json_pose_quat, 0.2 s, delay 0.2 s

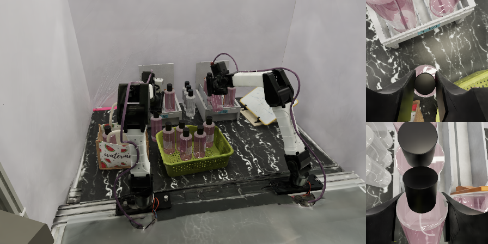R 554 -106 163, 86 -4 -50, -2 -100 3, 50. L 422 219 156, 72 -26 -64, -33 -94 1, 27. Camera -653 264 776, 83 -14 -54, -16 -99 0
{"right": {"position": [0.554, -0.106, 0.163], "rotation": [0.020, 0.867, 0.000, 0.498], "gripper": 0.050}, "left": {"position": [0.422, 0.219, 0.156], "rotation": [0.073, 0.894, -0.151, 0.416], "gripper": 0.027}}

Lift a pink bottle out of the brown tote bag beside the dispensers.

{"right": {"position": [0.551, -0.103, 0.160], "rotation": [0.009, 0.870, -0.001, 0.492], "gripper": 0.009}, "left": {"position": [0.430, 0.219, 0.177], "rotation": [0.075, 0.879, -0.149, 0.446], "gripper": 0.000}}
